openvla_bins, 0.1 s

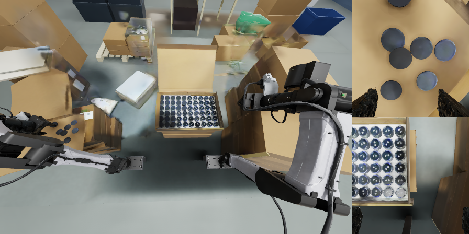R 344 -65 471, -4 -10 99, 100 1 4, 94. L -730 67 573, -17 22 96, 56 -78 28, 58. Camera 752, 1 -34 -94

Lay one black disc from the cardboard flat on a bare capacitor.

128 128 128 128 128 128 255 128 128 128 128 128 128 156
